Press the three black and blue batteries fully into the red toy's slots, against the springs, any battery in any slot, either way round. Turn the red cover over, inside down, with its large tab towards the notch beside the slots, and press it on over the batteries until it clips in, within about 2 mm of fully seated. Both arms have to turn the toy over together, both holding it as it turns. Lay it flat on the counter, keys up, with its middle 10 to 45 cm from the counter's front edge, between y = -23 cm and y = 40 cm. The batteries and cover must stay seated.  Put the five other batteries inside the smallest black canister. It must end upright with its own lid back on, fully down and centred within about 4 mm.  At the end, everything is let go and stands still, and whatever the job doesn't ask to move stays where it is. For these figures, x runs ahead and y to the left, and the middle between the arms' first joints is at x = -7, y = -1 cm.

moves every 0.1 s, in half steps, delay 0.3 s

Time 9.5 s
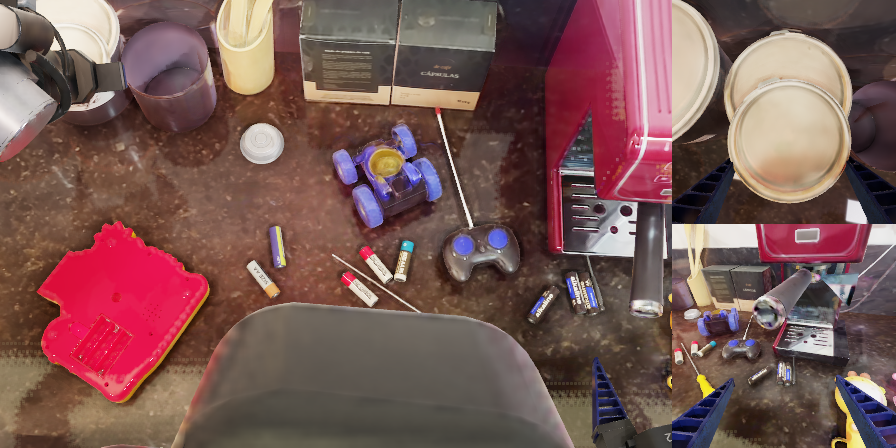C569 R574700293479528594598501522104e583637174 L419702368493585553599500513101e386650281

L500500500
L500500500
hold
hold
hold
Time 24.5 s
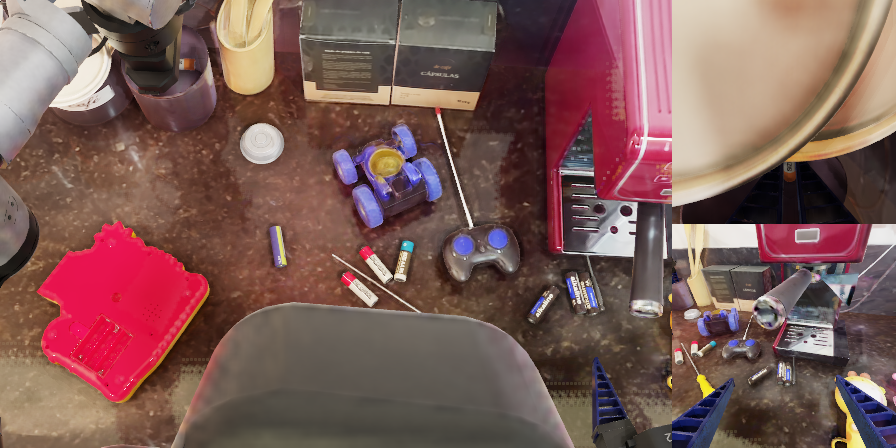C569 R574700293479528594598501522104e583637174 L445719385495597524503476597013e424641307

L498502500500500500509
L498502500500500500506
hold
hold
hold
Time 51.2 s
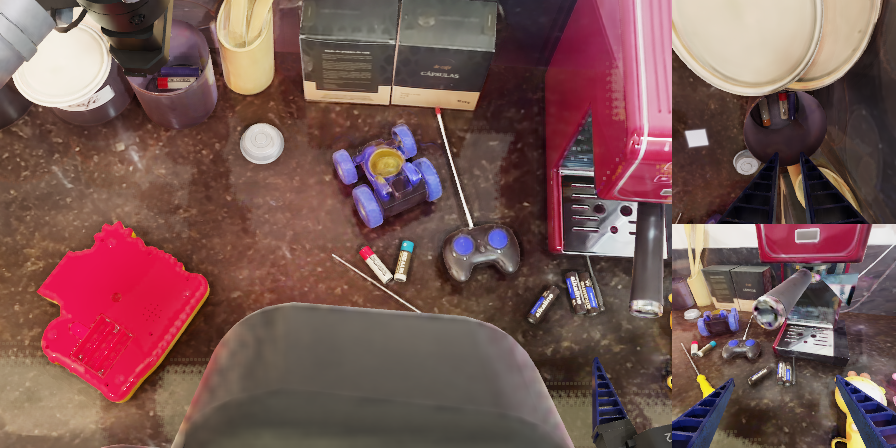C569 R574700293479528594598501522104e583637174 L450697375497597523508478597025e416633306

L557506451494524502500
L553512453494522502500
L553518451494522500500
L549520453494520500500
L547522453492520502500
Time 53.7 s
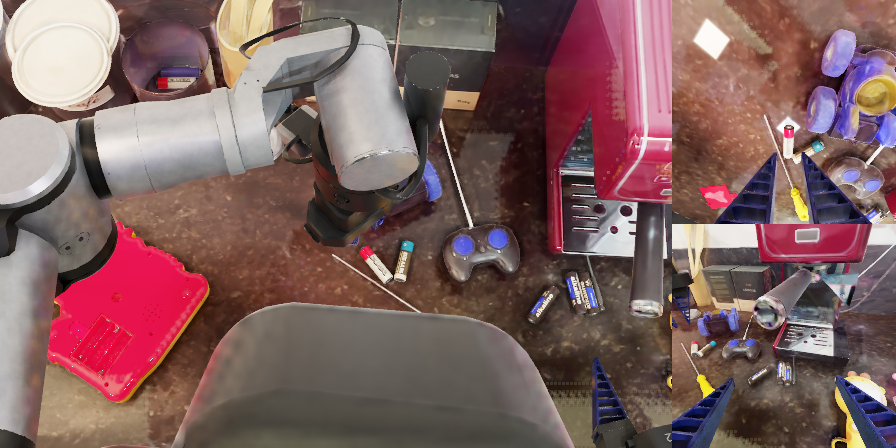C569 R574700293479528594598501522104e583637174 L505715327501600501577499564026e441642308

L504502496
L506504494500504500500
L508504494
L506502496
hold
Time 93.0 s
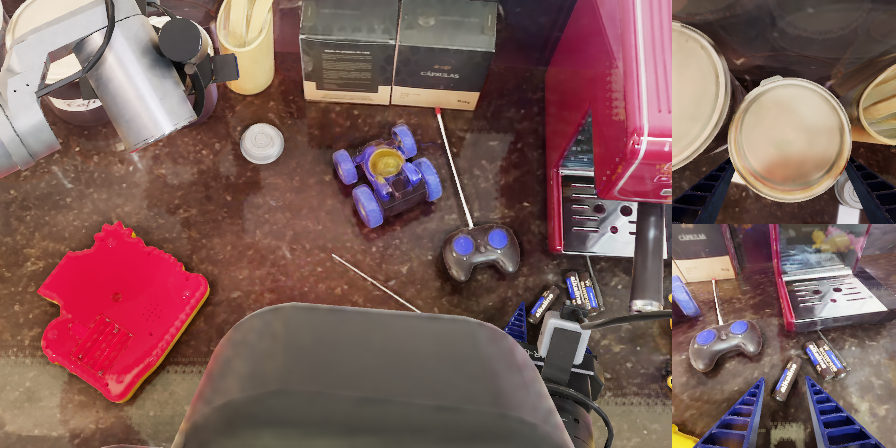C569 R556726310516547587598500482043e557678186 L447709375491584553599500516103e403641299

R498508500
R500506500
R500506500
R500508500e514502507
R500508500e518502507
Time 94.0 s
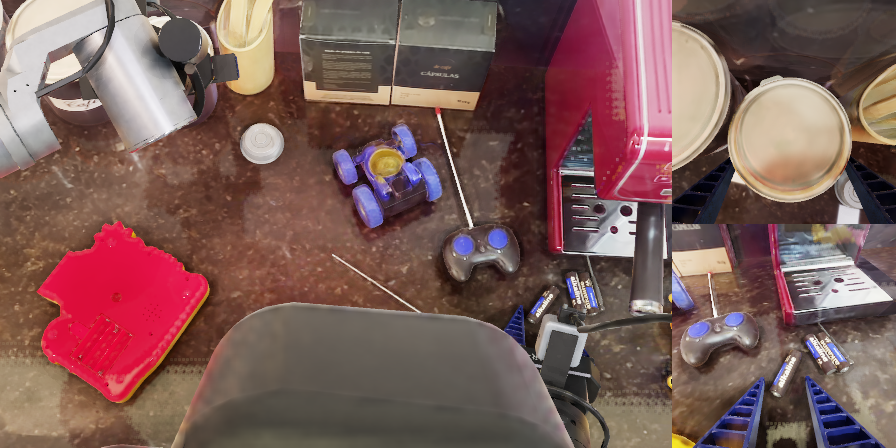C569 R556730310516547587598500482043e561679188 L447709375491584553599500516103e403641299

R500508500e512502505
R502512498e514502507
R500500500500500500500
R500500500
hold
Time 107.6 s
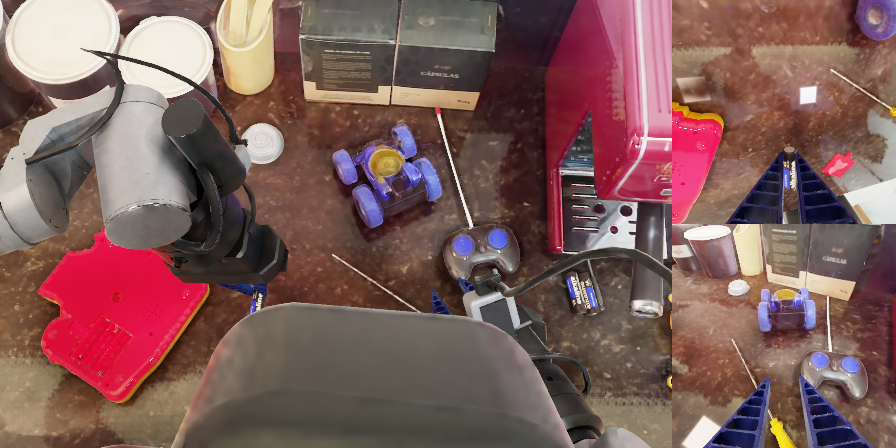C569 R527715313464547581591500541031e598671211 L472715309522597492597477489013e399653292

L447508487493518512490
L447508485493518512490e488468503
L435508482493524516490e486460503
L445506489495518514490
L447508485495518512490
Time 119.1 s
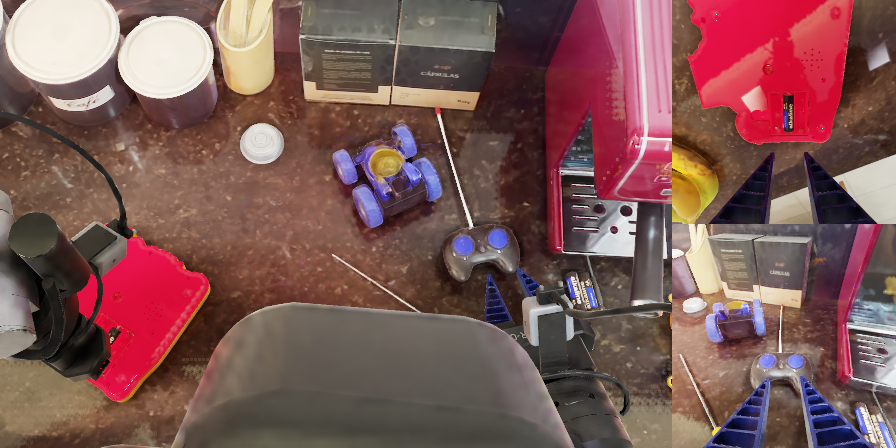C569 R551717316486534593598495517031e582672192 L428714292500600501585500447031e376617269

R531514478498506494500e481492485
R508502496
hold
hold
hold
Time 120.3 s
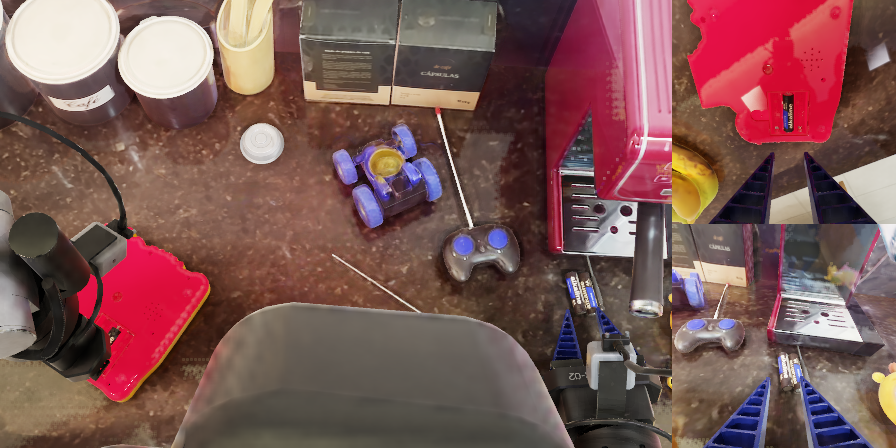C569 R566723309499534594599487505031e571669182 L428714292500600501585500447031e376617269

R496506504
R496506504
R496506506
R496506506
R496504504
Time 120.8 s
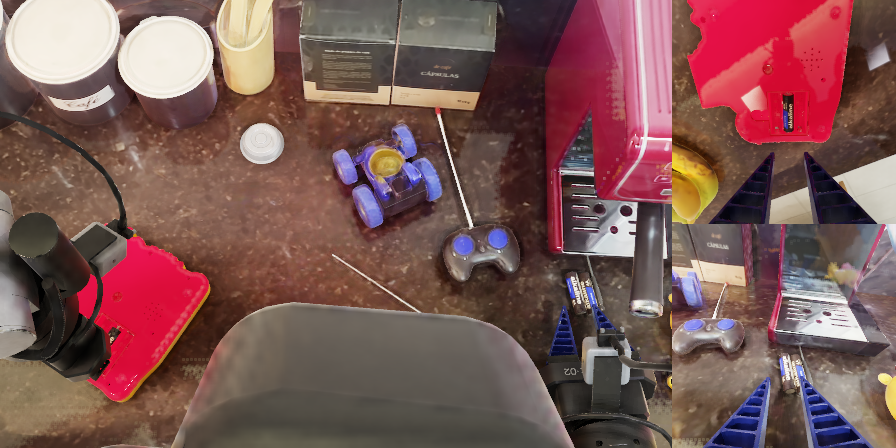C569 R566725310500534594599488504031e570671183 L428714292500600501585500447031e376617269

R496506504
R496506506
R496508508500502500500
R496506506
R498506502
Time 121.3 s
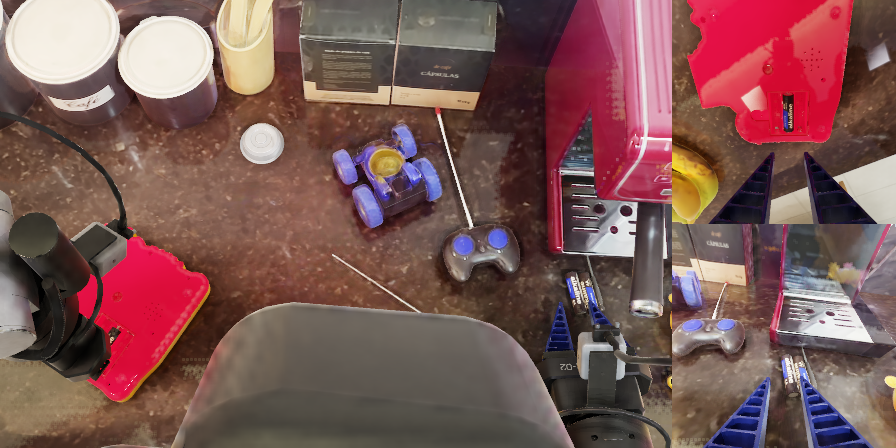C569 R565726312500534594599488504031e569673184 L428714292500600501585500447031e376617269

R500508500
R500508500
R498508500
R498508500
R498508500
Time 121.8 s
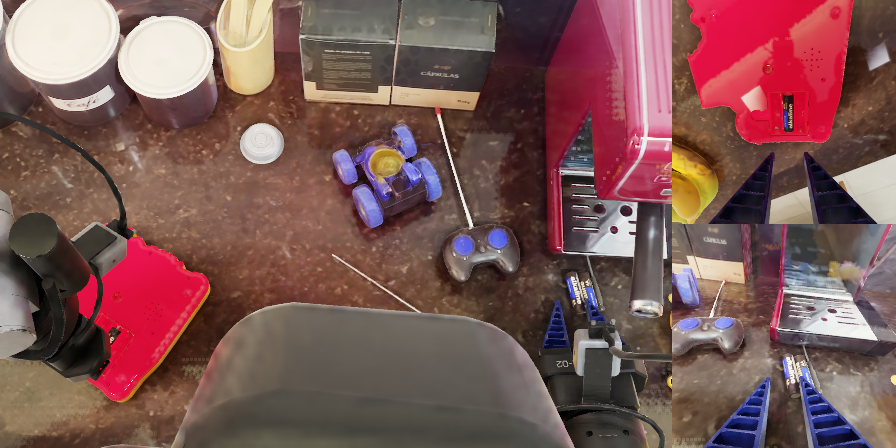C569 R565727312501534594599488503031e568674185 L428714292500600501585500447031e376617269

R500508500
R500510500
R500500500
R500500500
hold
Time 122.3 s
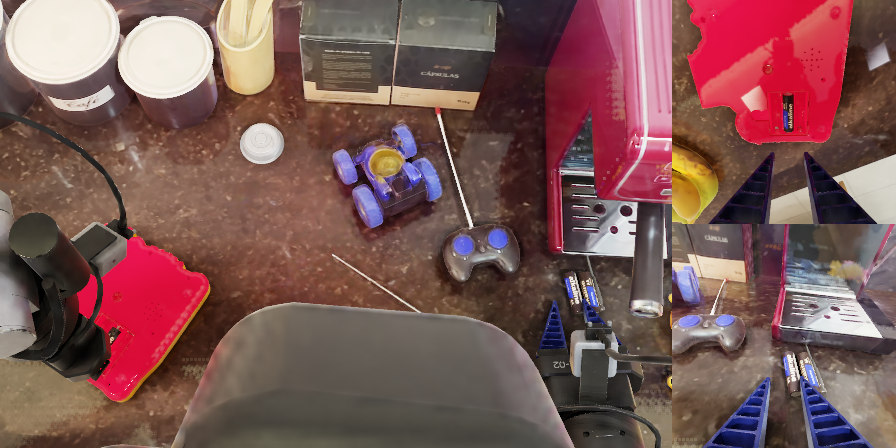C569 R564728313501533594599488504031e567675185 L428714292500600501585500447031e376617269

hold
R494502498
R490502499
R490500499
R494500498
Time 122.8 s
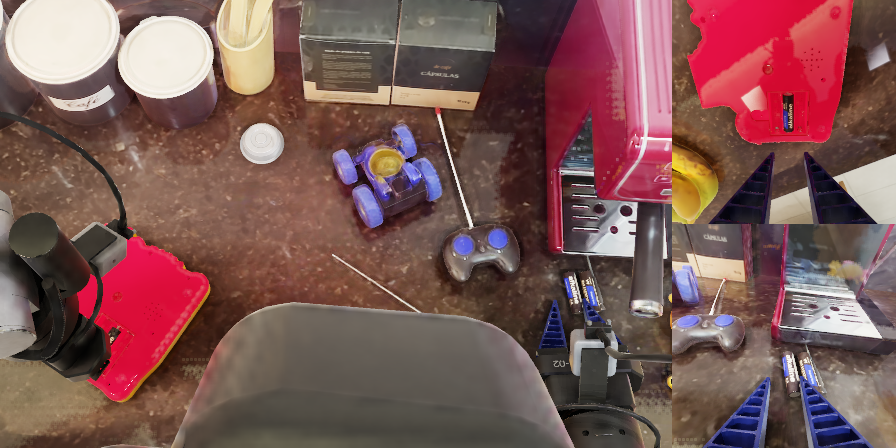C569 R564728313501534594599487503031e567675186 L428714292500600501585500447031e376617269

R492500498
R490500499
R488500499
R492500498
R500500500
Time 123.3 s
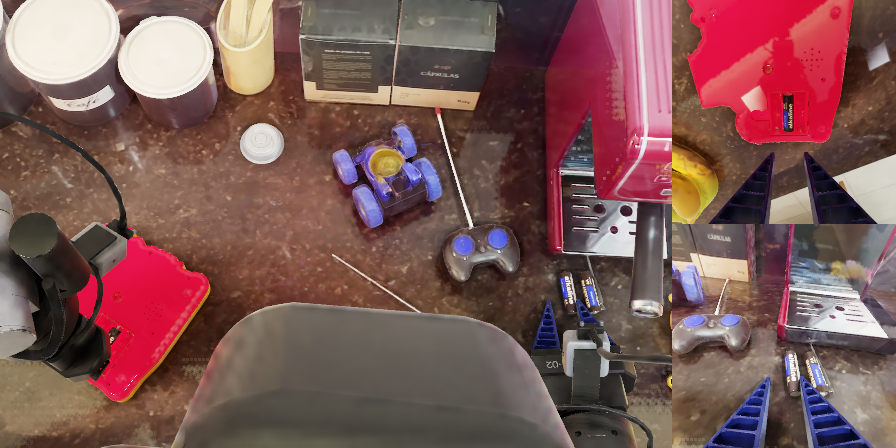C569 R562728313501534594599488503031e566675185 L428714292500600501585500447031e376617269

R508500500
R510500501
R506504502
R502508500
R500506500
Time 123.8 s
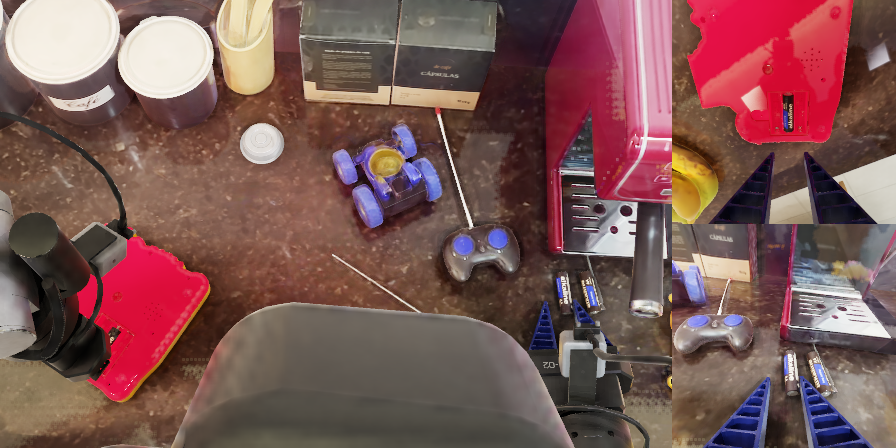C569 R562728312501534594599487503031e565675185 L428714292500600501585500447031e376617269

hold
hold
hold
hold
R498502500
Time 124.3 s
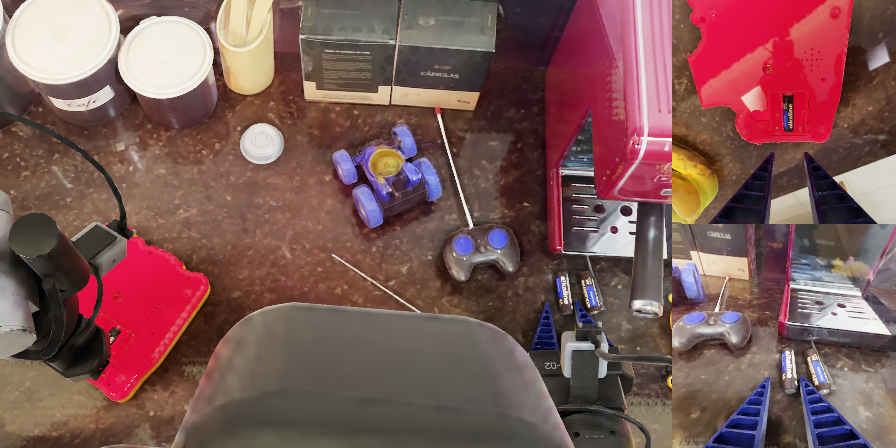C569 R563729312501534594599488503031e565676185 L428714292500600501585500447031e376617269

R498504500
R498508500
R500510500
R502514498
R500500500500500500500
R500500500
hold
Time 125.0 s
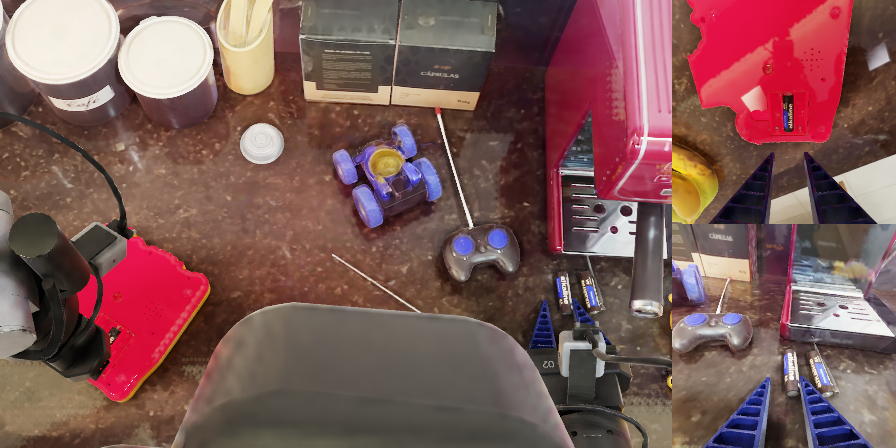C569 R562730313501532595599488504031e564676186 L428714292500600501585500447031e376617269

hold
hold
hold
R498500500500500500468
R500500500500500500468
R500500500500500500483
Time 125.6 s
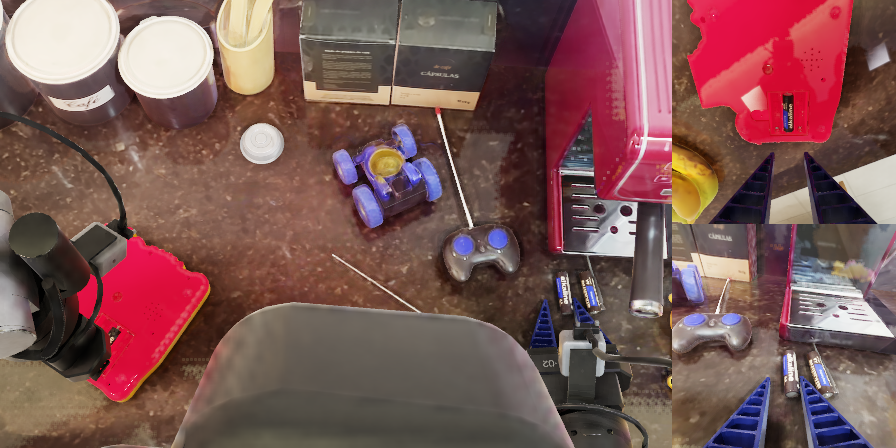C569 R562730313501533594599487504031e564676186 L428714292500600501585500447031e376617269

R500500500500500500487
R500500500500500500487
R500500500500500500487
R501478488
R501456478
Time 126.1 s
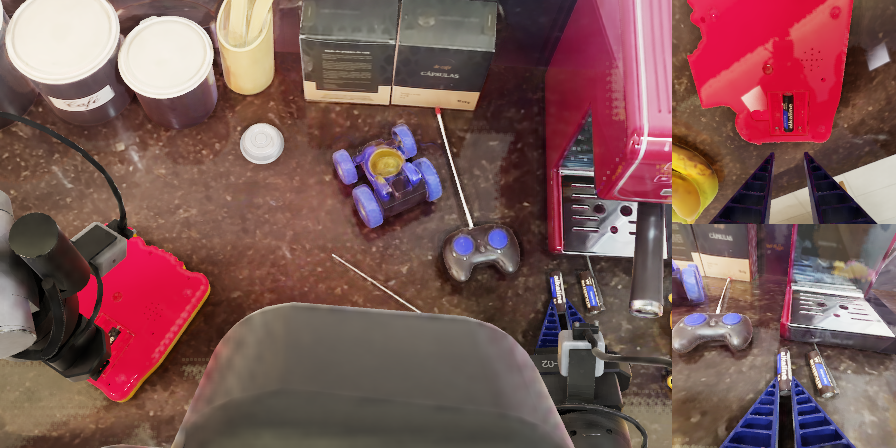C569 R562730313501533594599487504014e564676185 L428714292500600501585500447031e376617269

R499466484
R500488496
hold
hold
R479490509502494504490e514502507
R422472529503478510490e550506527
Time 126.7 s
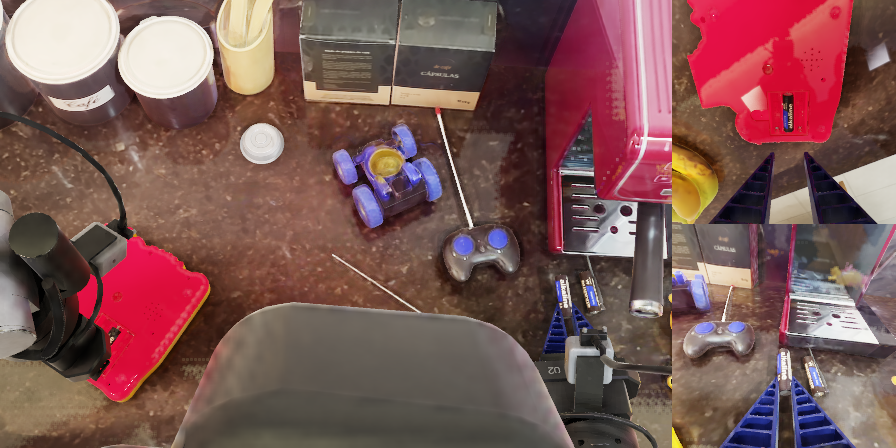C569 R562724310501533594599487504014e569673185 L428714292500600501585500447031e376617269

R360452536501458514490e587508555
R335446518499450516490e604502572
R353460493495452510490e594492573
R405480482494466504490e561492550
R461490490498486502490e525496523
R492498498
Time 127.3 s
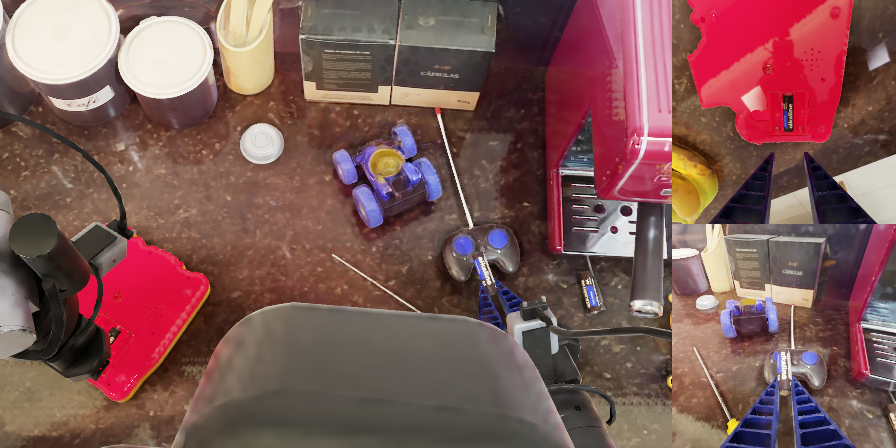C569 R532716314467534588593499535014e583673193 L428714292500600501585500447031e376617269

hold
hold
hold
hold
L529498510496492494500
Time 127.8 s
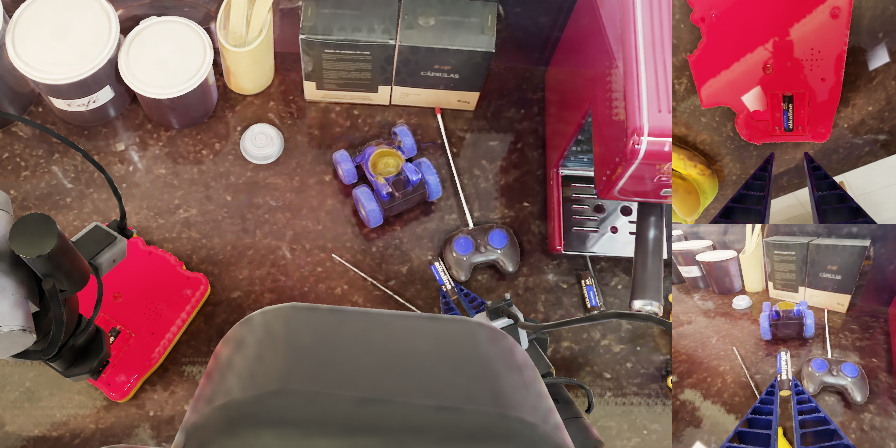C569 R527715313461534586591500541014e589672199 L428714292500600501585500447031e377618270

L557496521493484488500
L566492534495482486500
L542494526497488490500
L544496525497488490500
L560494526493484488500
L568492532493482486500
L541494524497488490500
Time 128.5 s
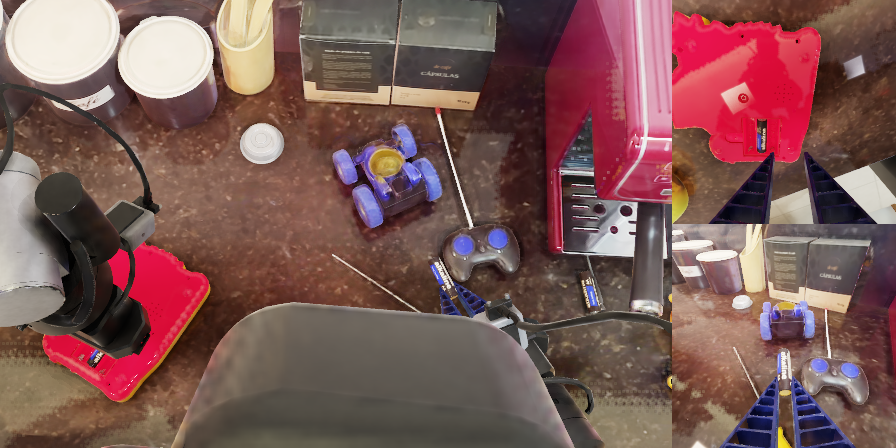C569 R527715313461534586591500541013e589672199 L442713296510599495590489459031e380623277

L543496523497488490500
L560494526495482488500e520532525
L570492532493482484500e524536529
L543496519495488490500
L543498521495486490500
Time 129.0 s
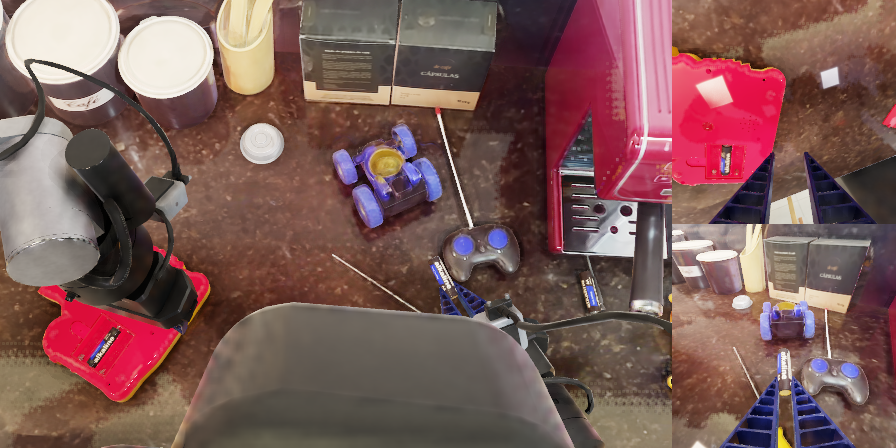C569 R527715313461534586591500541013e589672199 L457712302522597492593477472031e384628284

L560496526495484486500
L568492532493482486500
L543494523496488492500
L543494523497488490500
L558494527495482486500
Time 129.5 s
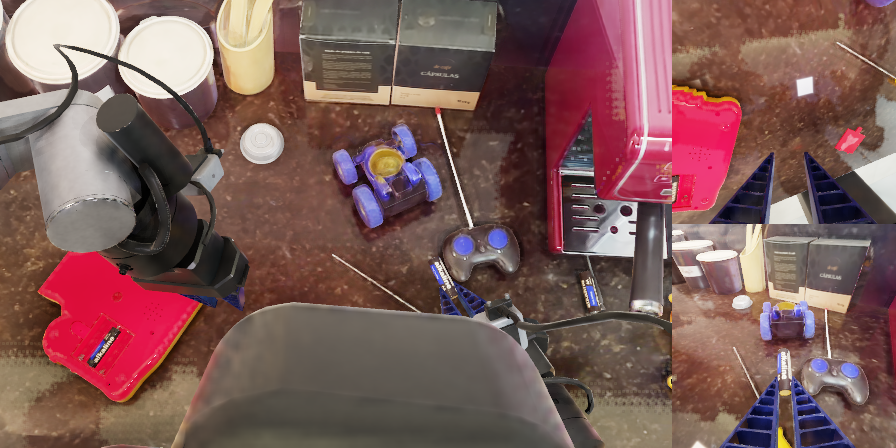C569 R527715313461534586591500541013e589672199 L471711307533594490593465487031e390634290

L570492530493480484500
L543494521495488490500e521526511
L543494521495488490500e521528511
L558496527493482488500
L568494530493482486500
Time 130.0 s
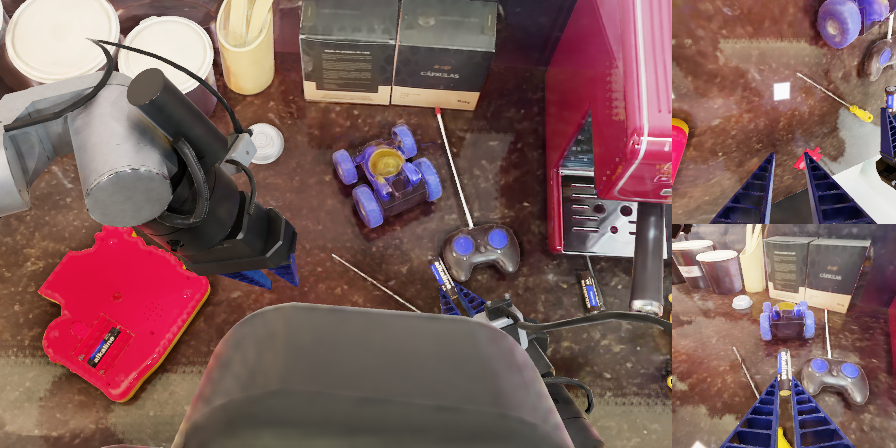C569 R527715313461534586591500541013e589672199 L485710313544589491590456500031e396639294

L543496521495488490500
L545496519495488490500
L561496518495482488500
L567498516495482486500
L543500511495490490500
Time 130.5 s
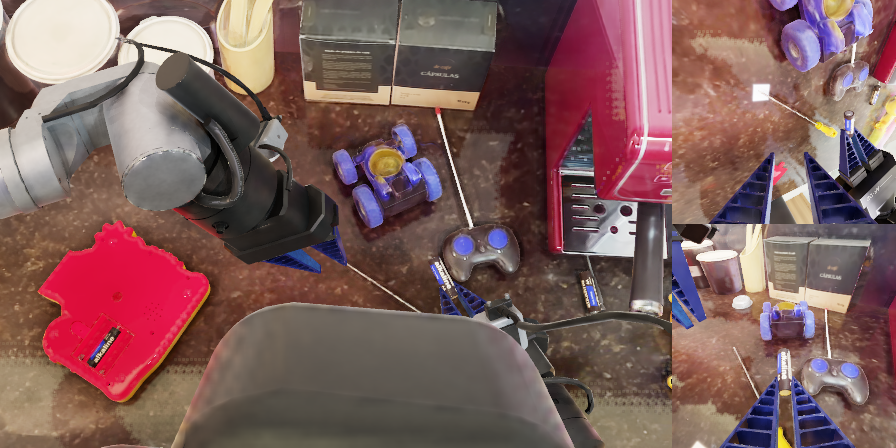C569 R527715313461534586591500541013e589672199 L498709318554584492584448514031e402645297

L532502506496492494500
L534502504496490494500
L534502500498492494500e516524499
L526504500498494496500e514522499
L522502499498494496500
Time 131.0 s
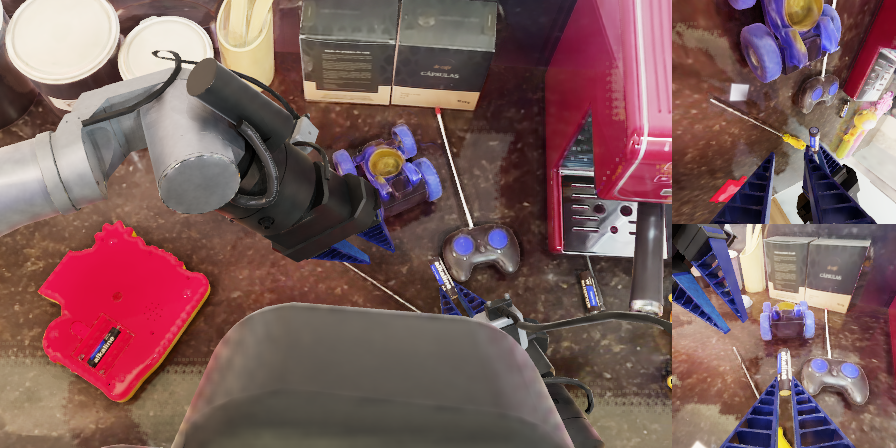C569 R527715313461534586591500541013e589672199 L511709320561579495577442526031e408649299

L518500503498494496500
L514502499
L510502501500498498500
L508502504500498498500
L510502501498498498500
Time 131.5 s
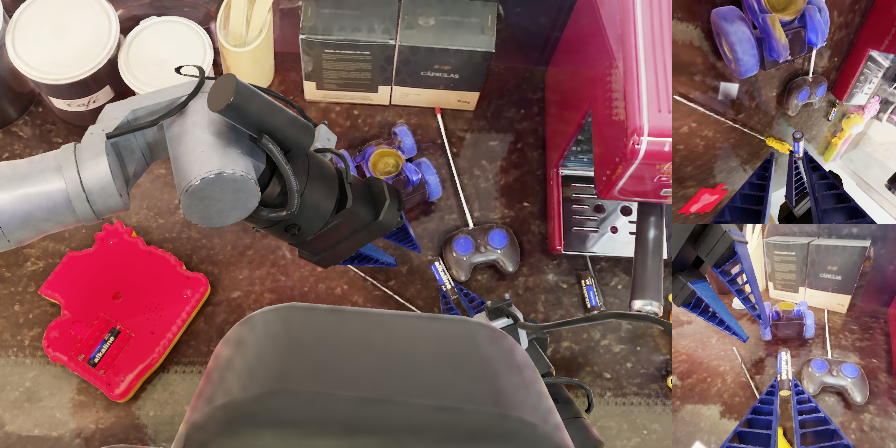C569 R527715313461534586591500541013e589672199 L517709319564577496574440530031e411653299

L510502501498496498500
L508502502
hold
hold
hold
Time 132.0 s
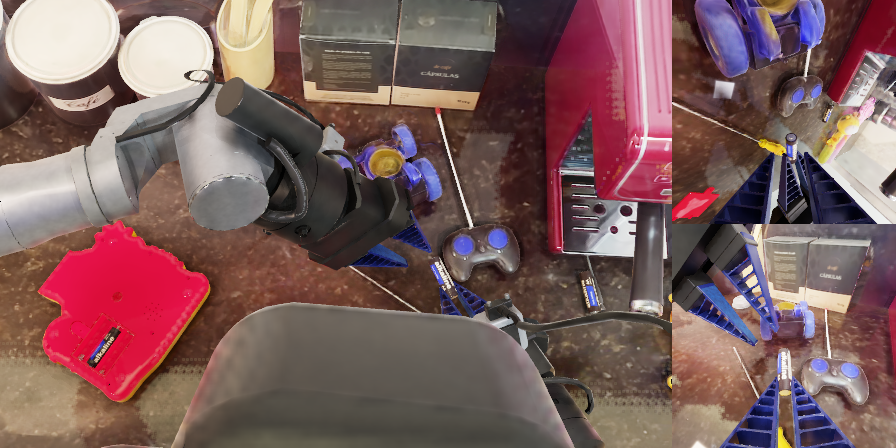C569 R527715313461534586591500541013e589672199 L519709320565576497572439532031e412654299

hold
L510506499
L518512497502500500500
L520512495
L512508497502500502500
L508508502
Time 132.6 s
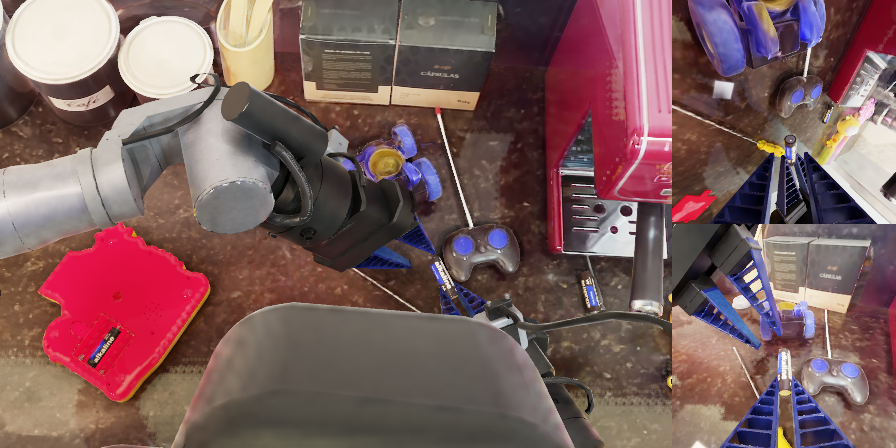C569 R527715313461534586591500541013e589672199 L521711319566575498572438532031e413655300

L508508502
L508508502
L508508502
L506508502
L506508502
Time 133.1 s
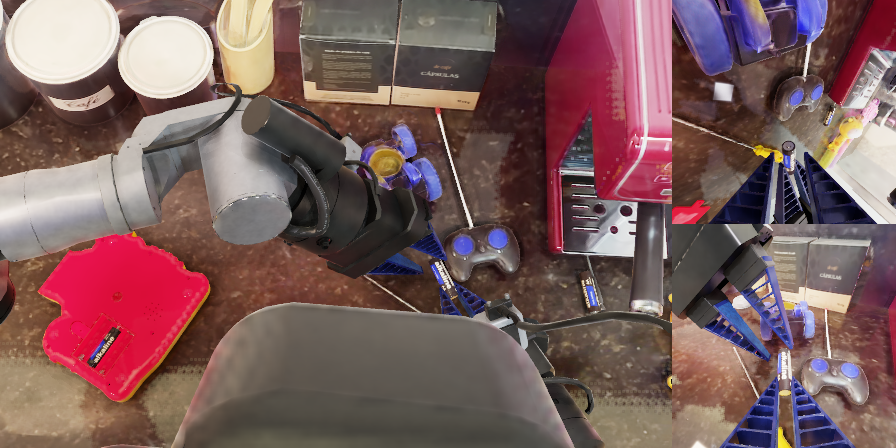C569 R527715313461534586591500541013e589672199 L524713319565576498573439531031e416656300

L504504502
L502502500500500500469
L500500502500500500469
L500500502500500500483
L500500502500500500488
